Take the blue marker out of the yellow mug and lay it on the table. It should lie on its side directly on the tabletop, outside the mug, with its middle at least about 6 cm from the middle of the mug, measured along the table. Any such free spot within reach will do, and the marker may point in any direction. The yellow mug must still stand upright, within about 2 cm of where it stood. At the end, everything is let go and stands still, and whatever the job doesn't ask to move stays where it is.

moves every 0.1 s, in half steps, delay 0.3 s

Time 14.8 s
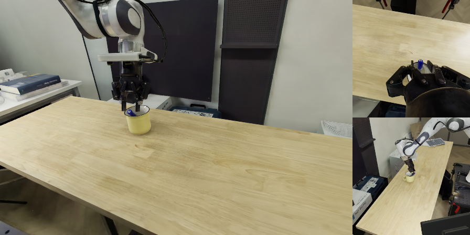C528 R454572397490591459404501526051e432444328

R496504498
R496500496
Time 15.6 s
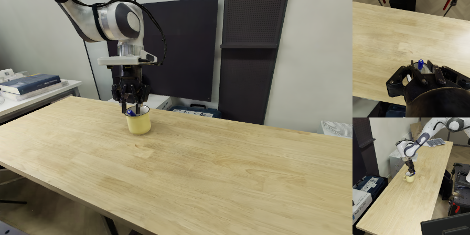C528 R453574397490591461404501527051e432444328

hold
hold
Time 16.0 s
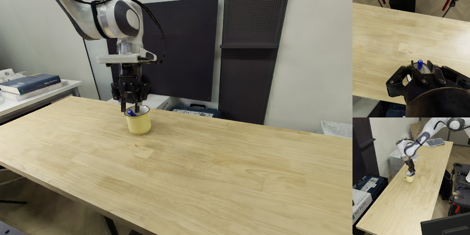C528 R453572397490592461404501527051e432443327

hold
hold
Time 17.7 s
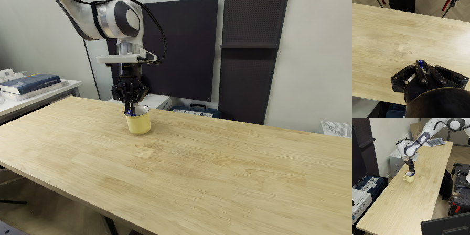C528 R453572397490592461404501527017e432443327

R494454482500500500483
R491430473
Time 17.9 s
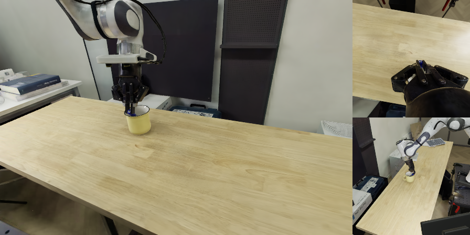C528 R453572397489592461404501527017e432442327

R486404461504500500490
R481386450506500499490
R474382444512500497490
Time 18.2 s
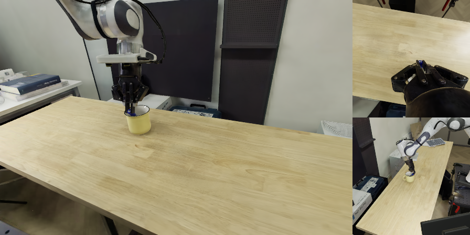C528 R453571397490592462404501527017e432441326

R470388441516498496490
R473420450514498497490
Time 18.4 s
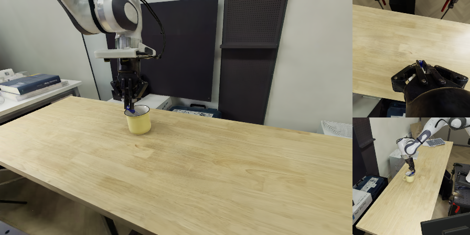C528 R453565396490593463404501528017e431437323

R476452458508498497490
R481478468
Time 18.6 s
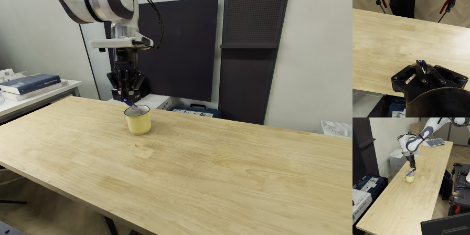C528 R452557394491594466404501528017e429430318

R486494475
R490498483
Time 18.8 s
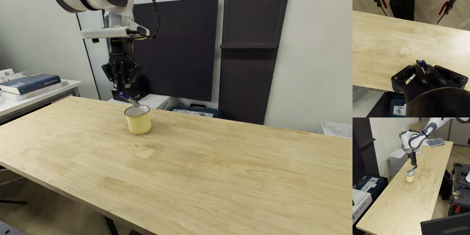C528 R451553393491595469404500528017e428427315

R491496487
R493492489
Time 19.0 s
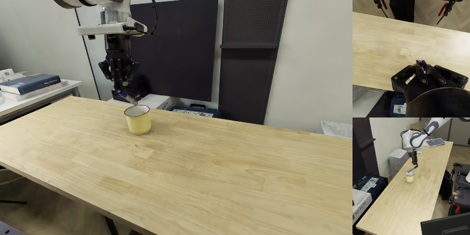C528 R450551391492595469404500527017e427424313

R495488492
R498490496
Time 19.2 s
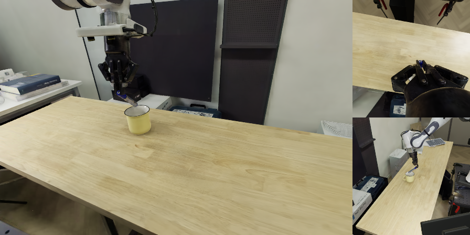C528 R450552390492595469404500527017e427424313

R500494498
hold
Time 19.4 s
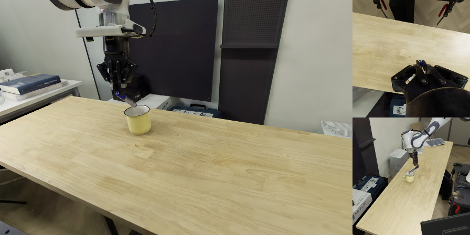C528 R449552390492595469404500527017e427424312

hold
R502504502
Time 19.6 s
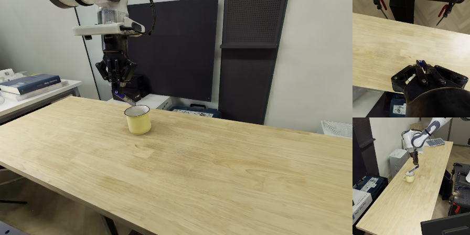C528 R449550389492595470404500527017e426423311

R502504502
R502504504
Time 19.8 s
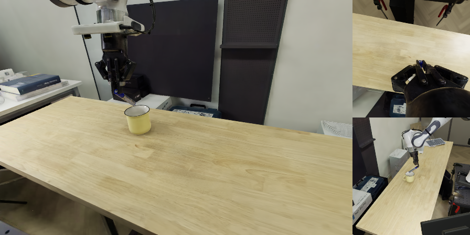C528 R449550389492595470404500527017e426422311

R502504504
R502504504
R502504504
R502504504
R502504504
R502504502
R502504502
R502502504
R502500504
R502500504
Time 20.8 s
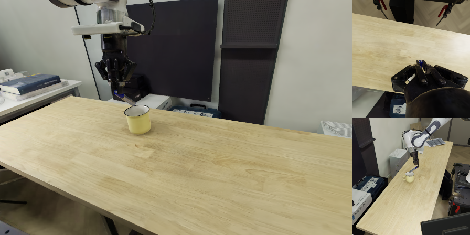C528 R449551389492595470404500527017e426423311

R502498504
hold
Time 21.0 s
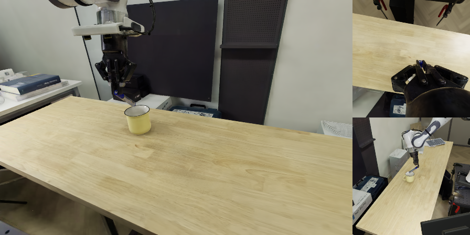C528 R449551389492595470404501527017e426423311

hold
hold
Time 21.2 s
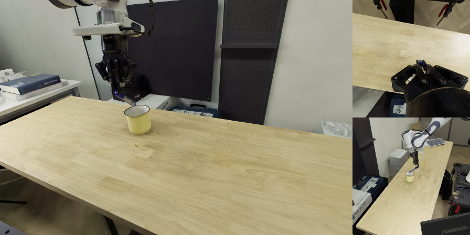C528 R449551389492595470404501527017e426423311

hold
hold
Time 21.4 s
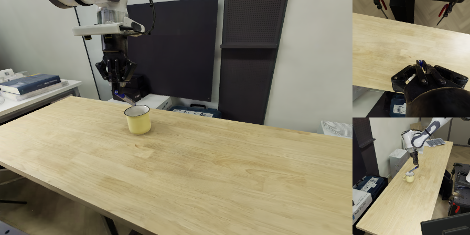C528 R449551389492595470404501527017e426423311

hold
R491488495510500499490
R483476492520500496490
R469472489533500491490
R454468480543500490490
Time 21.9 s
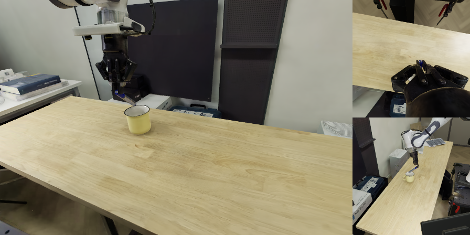C528 R449551390492595470404501527017e426423311

R443476473547500487490
R439488468549502487490
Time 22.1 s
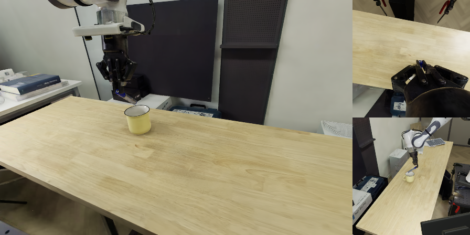C528 R449551392494597476404501527017e425421309

R439510468551502487490
R441528472551500487490
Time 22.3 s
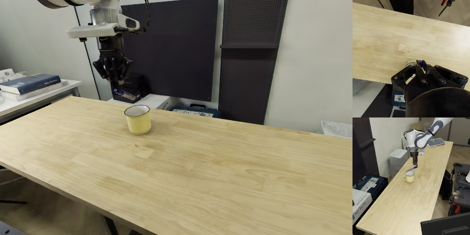C528 R447550393497599485404501527017e424419306

R443548473547500487490
R446560477545500488490
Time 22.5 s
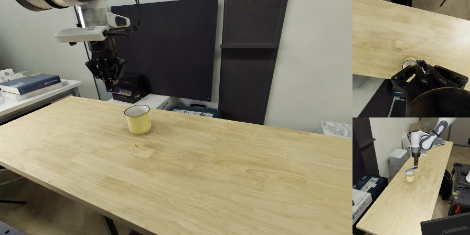C528 R442550394500600497404501527017e421415302

R456554480535502490490
R462564486529502493490
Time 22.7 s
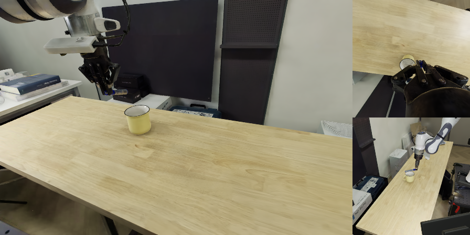C528 R438553394503599510404501527017e420414299

R467574493524502496490
R470582499524500496490
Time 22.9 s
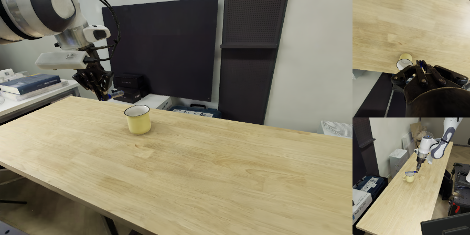C528 R434558394507597521404501527017e418414300

R474592501516500496490
R480598500512500497490
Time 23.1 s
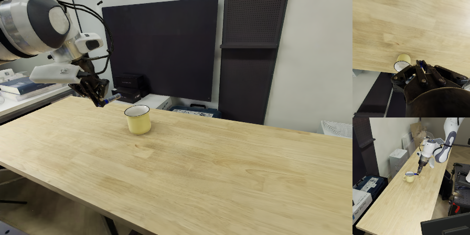C528 R431562393509596528404501527017e415416304

R490596503508502497490
R501568508506504497490
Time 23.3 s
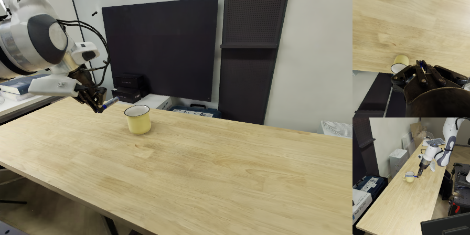C528 R429568393510594533404500527017e411420310

R507558509504504498490
R509548509504504500490
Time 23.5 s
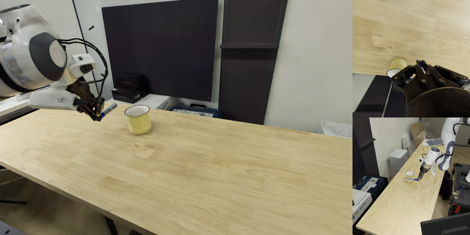C528 R425577392510593535403500526017e407427318

R507542509506504499490
R507538505506504499490
